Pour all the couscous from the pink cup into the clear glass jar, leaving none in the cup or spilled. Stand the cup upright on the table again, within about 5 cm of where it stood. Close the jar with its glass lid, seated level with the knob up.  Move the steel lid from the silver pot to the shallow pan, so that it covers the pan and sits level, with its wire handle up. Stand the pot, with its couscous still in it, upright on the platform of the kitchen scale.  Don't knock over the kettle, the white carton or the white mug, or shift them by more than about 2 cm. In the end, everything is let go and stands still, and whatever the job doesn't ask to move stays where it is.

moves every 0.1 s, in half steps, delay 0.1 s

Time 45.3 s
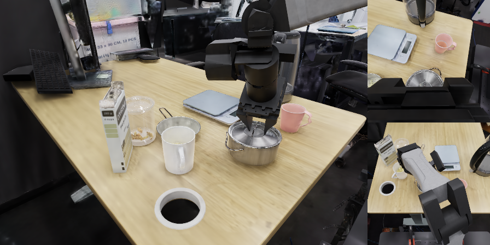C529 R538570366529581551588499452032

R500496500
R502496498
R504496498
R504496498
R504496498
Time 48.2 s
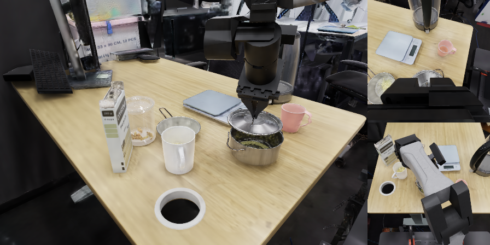C529 R535561367525581553590501457002

R459480520500444498499
R451484523502440502499
R447484525502438504499
R447488525500438506499
R449494523498438504499
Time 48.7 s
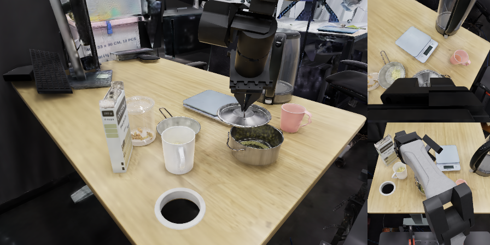C529 R528558370508580559599498488002

R449498521498436502499
R447500519498436502499
R445500517500434502499
R445502517500434504499
R445504517500436502499
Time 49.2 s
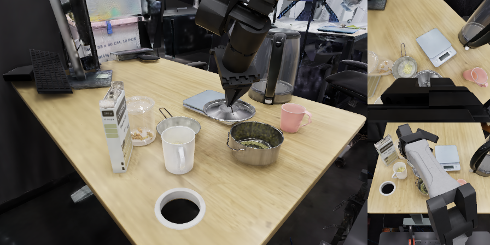C529 R519557375485581557596499526002

R459506512498452502499
R461508512500454502499
R460510510498458502499
R461512512500460502499
R464514510498468502499
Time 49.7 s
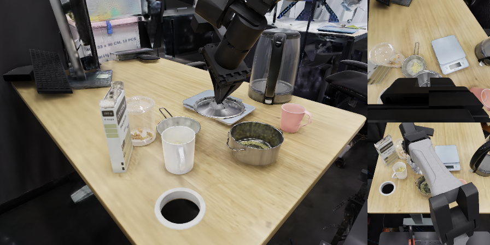C529 R515557377472581552588499548002

R464514510500470502499
R464514510500470502499
R465512512500470502499
R465512514500470502499
R469512512500476502499
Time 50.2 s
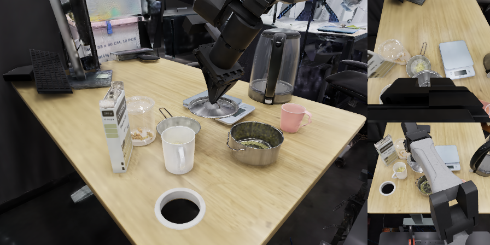C529 R511557378464581546578499562002

R474514509498482502499
R480514505498488502499
R482514505498492502499
R484514507500494502499
R484512507
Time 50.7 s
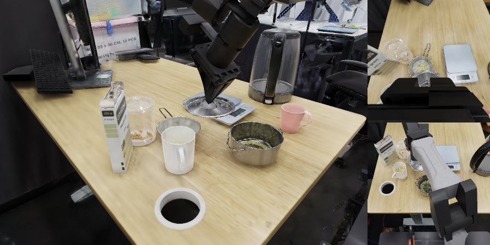C529 R509557378461581544574500567002

R488512507
R492506504
R496500502
hold
hold
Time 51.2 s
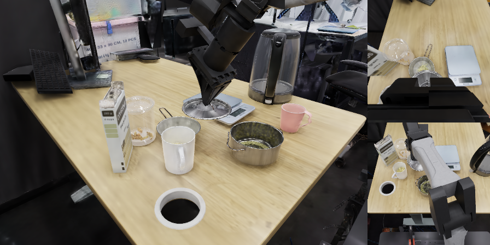C529 R508559379459581543573500568002

hold
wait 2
R486510507
R469520516
R451530525
R446540529
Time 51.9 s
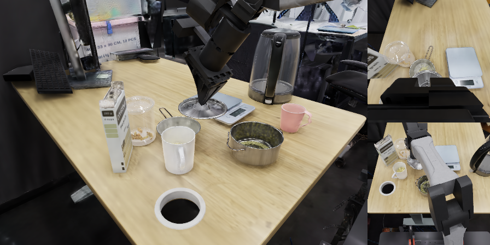C529 R503560381459580543573501568002

R451540525
R459536522
R473530516
R481526511
R490528507
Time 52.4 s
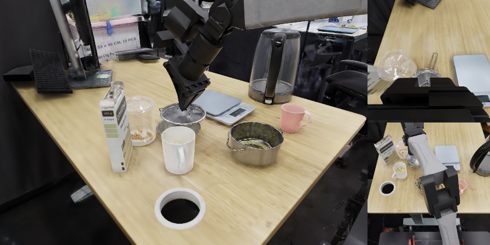C529 R493567387457579544573501568002

R494530504498500494499
R498532496498500494499
R496532492498500494499
R496524492
R496524494
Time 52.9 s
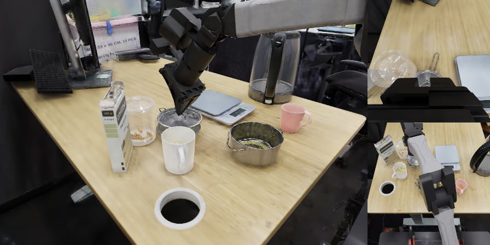C529 R491570388459580543573501568002

R496522496
R496516496
R496522496
R498530494
R500536494
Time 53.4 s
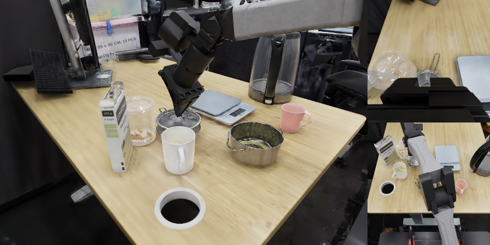C529 R490571388458579544573501568002

R504540492
R505538490498500494499
R505532490498500494499
R504526492
R504522492
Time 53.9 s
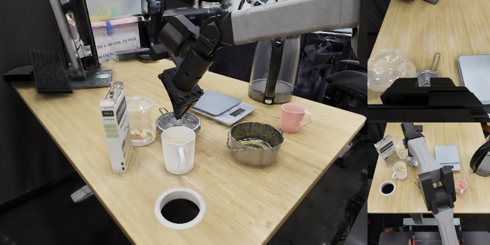C529 R490573388458579544573501568002

R504524492
R505524490498500494499
R506522492
R504518492
R504510496
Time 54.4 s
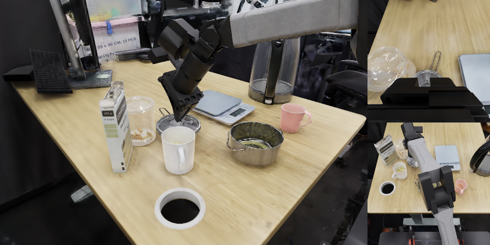C529 R490576388459580543573501569002

hold
hold
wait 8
R502498500500500500528
R502498500500500500528
R502496500500500500524
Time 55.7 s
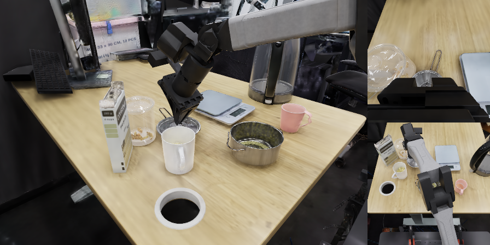C529 R491578387460581543573499569028

R496490500
R496488500
R496488500
R496488500
R496490500
R496490500
R494470502502500506500
R494450502505500510500
R494428502505500512500
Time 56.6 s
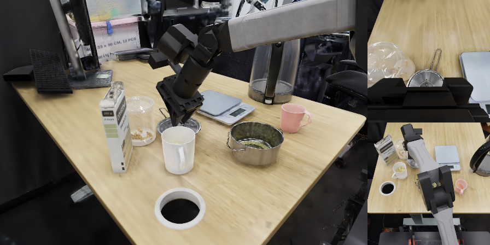C529 R491577387460581543573499568030

R494410502507500514500
R514402491505492514500
R535404482505486512500
R560428465502476508500
R568456454502470506500
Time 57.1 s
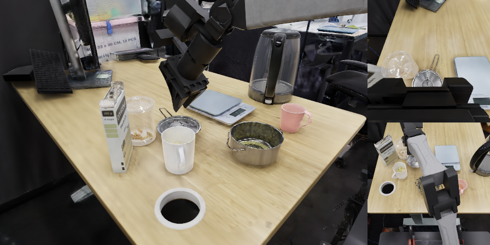C529 R495561384453577543570502572030

R558482463502470504500
R554492463504468504500
R550492463504466508500
R560488457504464508500
R540482468505470510500
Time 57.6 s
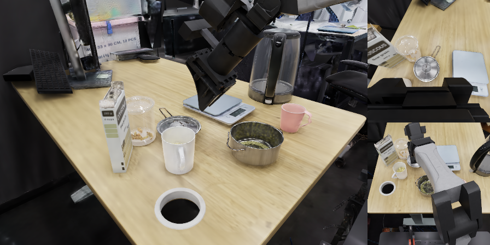C529 R509560375448578535558501581030

R538480470507470512500
R542486466507468510500
R562496455504464506500
R548496465504470506500
R546494463504468508500
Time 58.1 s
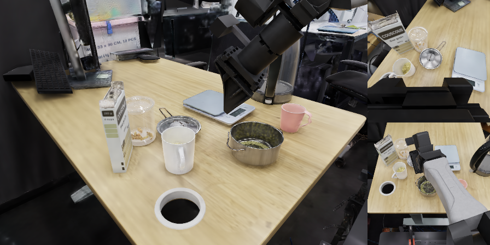C529 R523557366440576526542502591030

R548496461504466508500
R563500450502464506500
R550500461502470504500
R550508457502468504500
R550518453502466502500
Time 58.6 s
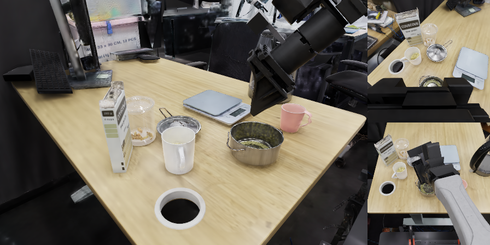C529 R532554360433572518527501596030

R557528449500466498500
R550524455500470500500
R532516468500478500500
R519528477498482498500
R507536482498486498500
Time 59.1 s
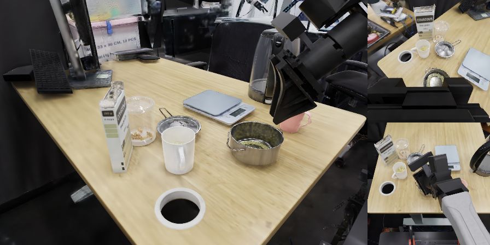C529 R540556353430571509512499599030

R503544484498488496500
R499540488498490498500
R494530492500492502500
R490530493500492502500
R492532492500492502500
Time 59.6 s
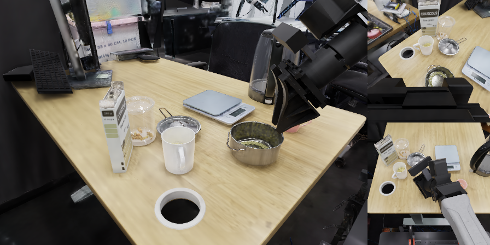C529 R542560351431572506508500600030

R489534491498492500500
R491530490498492500500
R492526492498494500500
R496522492
R496520492
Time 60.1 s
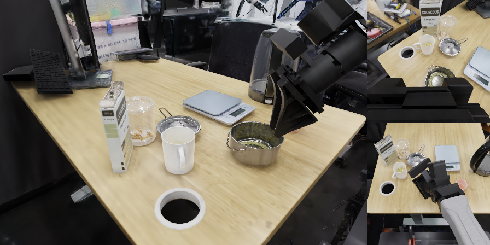C529 R541562351430571505507499600030

R498520492
R498520492498494498500
R498518494
R498512496
R498506498
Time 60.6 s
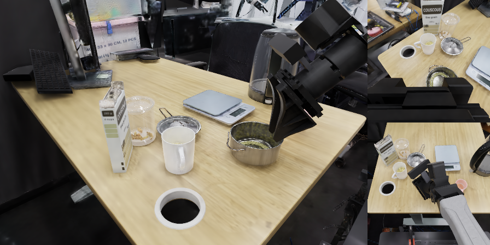C529 R541564350431572504505500600030

hold
hold
hold
R486518501500502500500
R470536500
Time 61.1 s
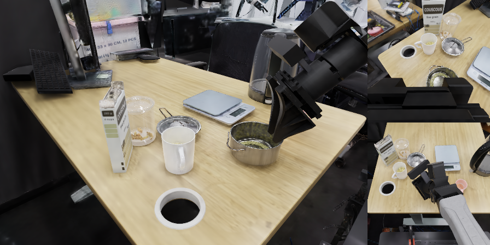C529 R540565350430571503504500600030

R464556502500506498500
R466566506500508500500
R475552511502510502500
R479538517504510506500
R483512517504510506500
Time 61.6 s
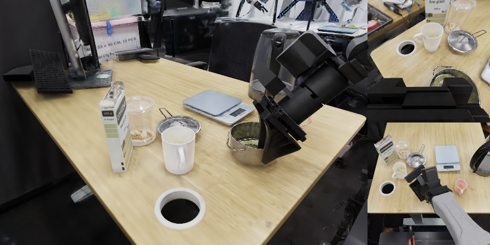C529 R536578348432574500503502600030

R487500515504508506500
R491494513504508504500
R495496510502506502500
R498498508500506500500
R500500506500506500500
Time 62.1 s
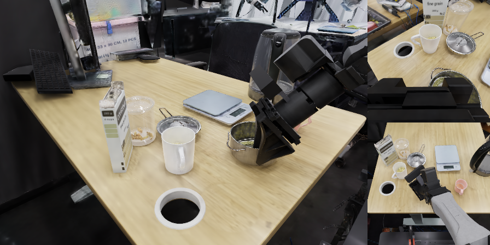C529 R534578350430572503504500600030

R500500506500506500470
R500500506500504500470
R502500504500502500484
R504502500500502498494
R502502500500500498494
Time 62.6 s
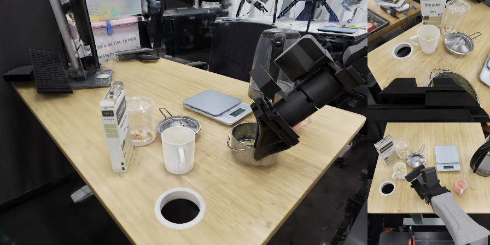C529 R533578350430571504506500600006

R502502500500500498494
R502470500
R502438500
R498408532500502500494
R490380565502504504494
R483394589504506508494
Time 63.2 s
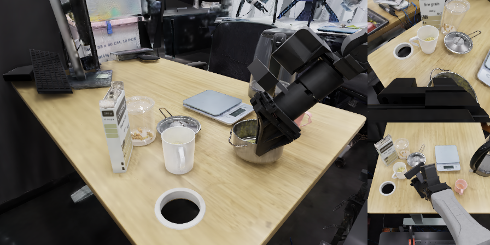C529 R533571353432574505509502600006

R483424593504502506494
R488468579
R497494546496492494494
R493490548498494498494
R483476561502494504494
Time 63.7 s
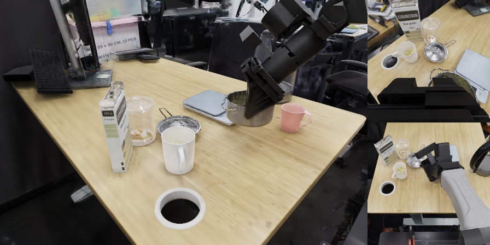C529 R532564371433574509515502599006

R474468582504496508494
R478468567506496508494
R482470565506494508494
R482476565504494506494
R476478577504494506494
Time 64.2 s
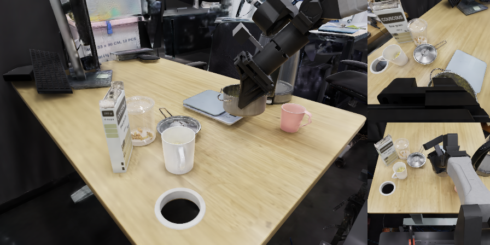C529 R530563383433574511518502598006

R479480587504496506494
R482478581506498506494
R484478567504496506494
R485478547504494506494
R486478537504492506494
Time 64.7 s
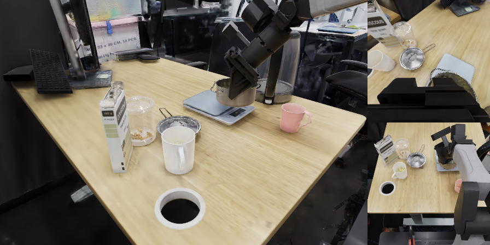C529 R527563400434574513521501598006

R488480531504494506494
R488480531504494506495
R490480529504494506495
R489478527504494506494
R489478525504494506494
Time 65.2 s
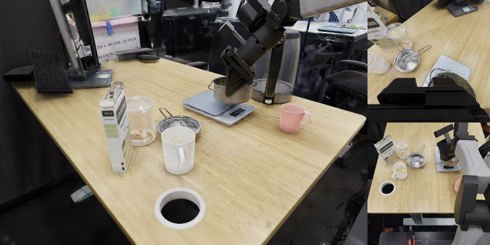C529 R526564404434574513521502598006

R489478525504494506494
R489478525504494506495
R491478519504494506494
R493478512506494506495
R492478508506494506494
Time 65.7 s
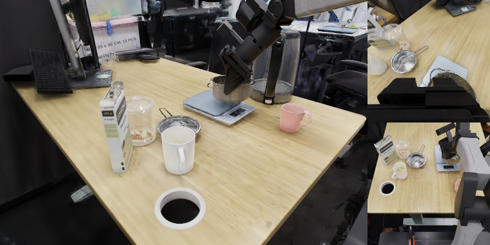C529 R525564408434574513522502598006

R492478506506494506495
R492478506506494506494
R490478507506494506494
R492478506504494506495
R492480506504496506495
R496488504
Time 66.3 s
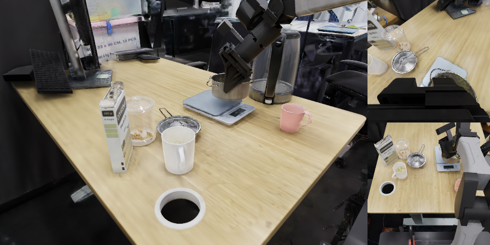C529 R525562408432573513520501598006

hold
hold
hold
hold
R480504509
R463506516502500500494
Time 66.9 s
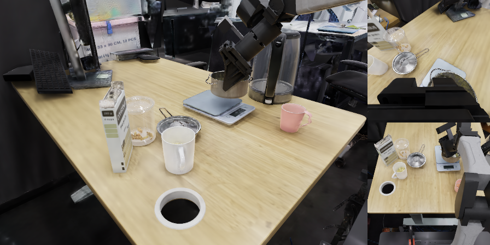C529 R524561409432572513519500598006

R442516529
R434528534502500498495
R443546521
R462560510498502494495
R484558501498504494495
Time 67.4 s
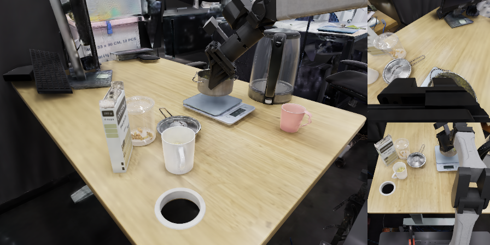C529 R514564415430570514517497599006

R492550504500506496495
R494534504502506498494
R494526502
R494520502
R494518500
